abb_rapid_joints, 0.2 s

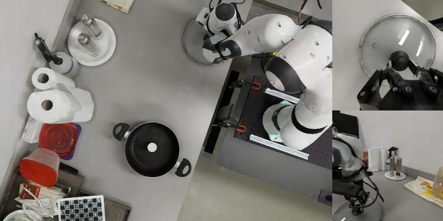R joints -27 24 -4 -140 7 165 -67, 400 -255 57, 0 0 -100, -52 85 0, 44. Camera 461 186 1487, 1 -4 -100, -94 -34 0
MoveAbsJ [-27.2,24.0,-4.2,-140.5,7.3,165.0,-67.4], vmax, fine, tool0;
g_MoveTo 44.2;

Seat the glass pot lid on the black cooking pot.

MoveAbsJ [-22.9,14.0,-6.3,-144.2,4.6,158.7,-62.8], vmax, fine, tool0;
g_MoveTo 3.9;
